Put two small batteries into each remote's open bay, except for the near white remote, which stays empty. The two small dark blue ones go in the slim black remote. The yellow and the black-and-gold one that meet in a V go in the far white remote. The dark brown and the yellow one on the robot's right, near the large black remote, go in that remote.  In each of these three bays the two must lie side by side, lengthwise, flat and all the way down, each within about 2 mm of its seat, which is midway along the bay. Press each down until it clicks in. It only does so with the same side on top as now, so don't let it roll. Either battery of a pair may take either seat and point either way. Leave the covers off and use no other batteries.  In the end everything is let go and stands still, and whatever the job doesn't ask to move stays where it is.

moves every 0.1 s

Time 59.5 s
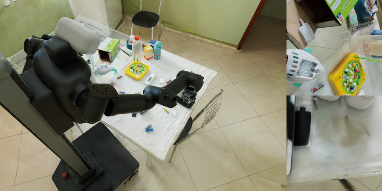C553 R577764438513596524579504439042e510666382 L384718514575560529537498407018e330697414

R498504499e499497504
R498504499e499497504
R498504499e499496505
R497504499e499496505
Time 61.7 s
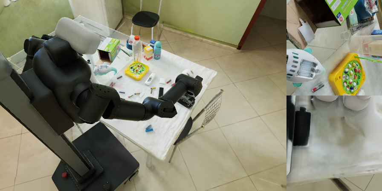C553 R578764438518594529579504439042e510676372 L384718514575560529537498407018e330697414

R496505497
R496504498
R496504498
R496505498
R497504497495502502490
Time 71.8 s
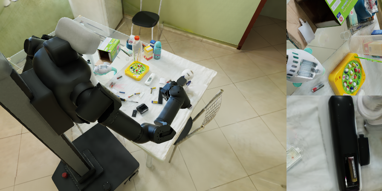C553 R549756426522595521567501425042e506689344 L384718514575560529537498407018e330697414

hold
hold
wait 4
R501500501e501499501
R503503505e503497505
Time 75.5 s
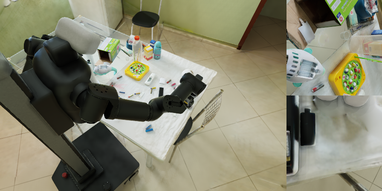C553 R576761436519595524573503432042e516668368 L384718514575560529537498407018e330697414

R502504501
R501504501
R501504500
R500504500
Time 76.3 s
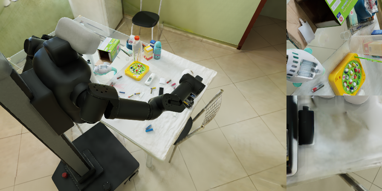C553 R576764437519595524573503432042e516668369 L384718514575560529537498407018e330697414

R498504498
R497505498
R497504498
R499503499
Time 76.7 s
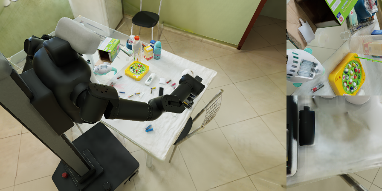C553 R576764437519595525573503432042e516669368 L384718514575560529537498407018e330697414

R499503499
R498503499
R498503499
R499503498
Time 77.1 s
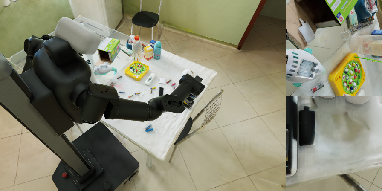C553 R576764437519595525573503432042e516669368 L384718514575560529537498407018e330697414

R499503498
R498503498
R498503498499499500490
R497503497499498500490
R497503497500497500490
R496503496500497500490
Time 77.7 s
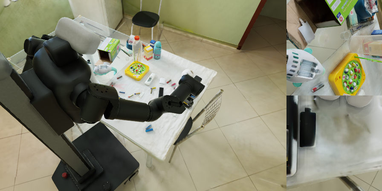C553 R576764437519595526575503434042e516669367 L384718514575560529537498407018e330697414

R497503495499497500490
R497503495
R497503495
R498503496
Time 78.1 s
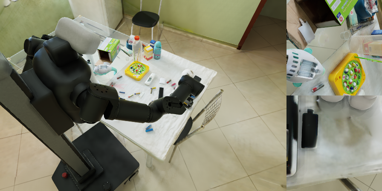C553 R575764436519595526577502436042e516670366 L384718514575560529537498407018e330697414

R498503496
R498503496
R498503496
R499503496
R499503497
R499503497
R499503497
R499503497
R499502498499499500514
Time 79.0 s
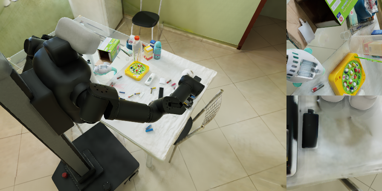C553 R575764436519595526577503436042e516670366 L384718514575560529537498407018e330697414

R500502499499499500506
R500498499
R500494499
R499486498
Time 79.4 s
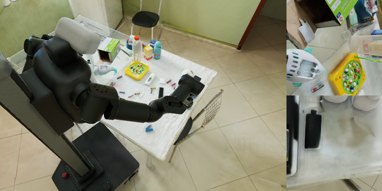C553 R574763435518595524577502437045e517669365 L384718514575560529537498407018e330697414

R502479498
R503472493
R501467486
R502463481
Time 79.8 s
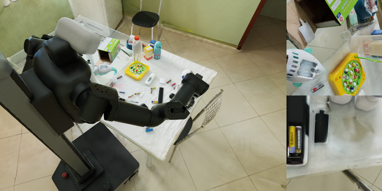C553 R573753430517596524577502437046e519668358 L384718514575560529537498407018e330697414

R501461481
R502475490
R503489500e504493492
R501497503e503494497
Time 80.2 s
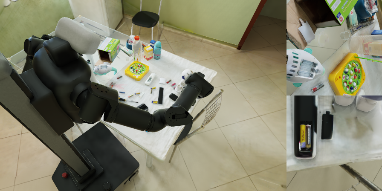C553 R572746426517595525577503437046e520667351 L384718514575560529537498407018e330697414

R505497500
R504496501
R503496503
R502497502
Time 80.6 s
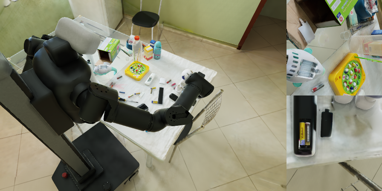C553 R573745426518595525577502437046e521666351 L384718514575560529537498407018e330697414

R501498501
hold
hold
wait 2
L501499501e498499502
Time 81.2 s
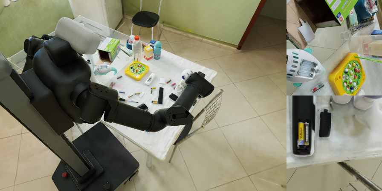C553 R574745426518595525577502437046e521666351 L384718514575560529537499407018e329696415

L502495504502502502500e492495506
L504491507504504505500e483489513
L509487508505507507500e476483520
L514486508505509508500e471477527
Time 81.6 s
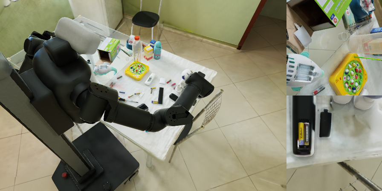C553 R574745426518595525577502437046e521666351 L387713518573563528531506405018e322691421

L520486507506512509500e468471533
L526488503506514510500e468465539
L533491496505516511500e471460544
L538497488504517512500e476456549
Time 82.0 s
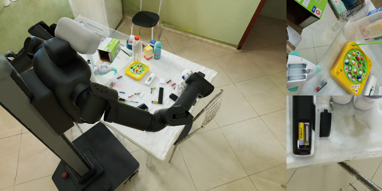C553 R574745426518595525577502437046e521666351 L398708518568570519511517402018e311677437

L541504480503518512500e483453553
L542511470501520512500e492452555
L539518461500520513500e501454557
L535524454499520513500e510456556
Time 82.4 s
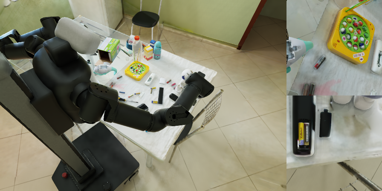C553 R574745426518595525577502437046e521666351 L415713507559581504482518403018e308659459

L530528447497520512500e518460554
L522530444496519512500e524466550
L514529443496518511500e528473545
L508527445496516510500e530478539
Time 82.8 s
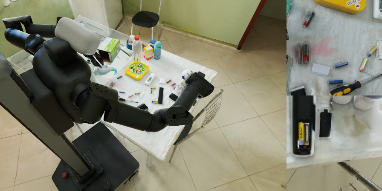C553 R574745426518595525577502437046e521666351 L424724485545588487456509410018e317646477

L503524451496513509500e529484532
L500519460497511508500e526489526
L497515469497509506500e520493518
L497509481498505503500e511496509
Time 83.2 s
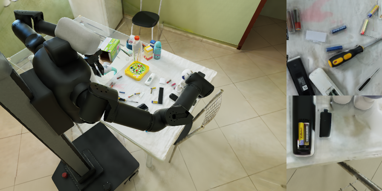C553 R574745426518595525577502437046e521666351 L424731470534591477444500417018e326641487

L499504492e504499503
L500500498
hold
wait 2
L502501501501502500500e504499503
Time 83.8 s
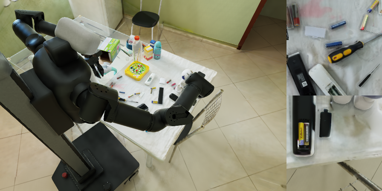C553 R574745426518595525577502437046e521666351 L424731469534591477443500418018e328641488

L506504504501505501500e512497509
L512508508502509502500e523495516
L518513511504513502500e534494522
L523518510504518503500e545494525
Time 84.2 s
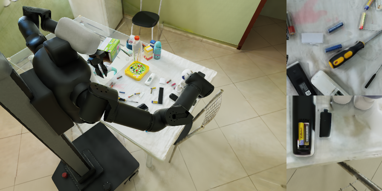C553 R574745426518595525577502437046e521666351 L430735472528593476431502428018e338639494

L526522508504522505500e555496525
L528526505505525506500e563499523
L531528500506528506500e568502518
L530530495506530507500e572506511
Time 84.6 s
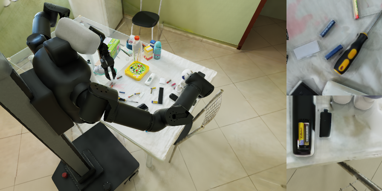C553 R574745426518595525577502437046e521666351 L442745474511596475409500459018e363639502

L529531490506531507500e572509504
L527530488507530507500e569512498
L524528486507528507500e564514492
L522524485507525506500e556514488
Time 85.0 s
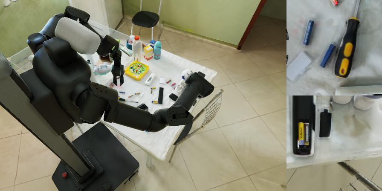C553 R574745426518595525577502437046e521666351 L453756469493599484400493499018e388643502

L518519486506521505500e546512487
L513514488504516504500e533510488
L508509494503509503500e520507492
L503504498501503501500e508503496
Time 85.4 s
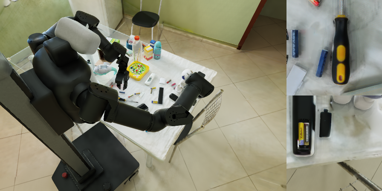C553 R574745426518595525577502437046e521666351 L457761465486599492402488518018e401647498

hold
hold
hold
hold
L500502500500500500533
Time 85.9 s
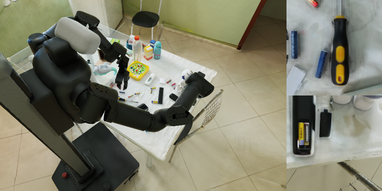C553 R574745426518595525577502437046e521666351 L458761465486599492402488518022e401647498

L500503499500500500533
L499504498500500500526
L499504498500500500510
L499503499
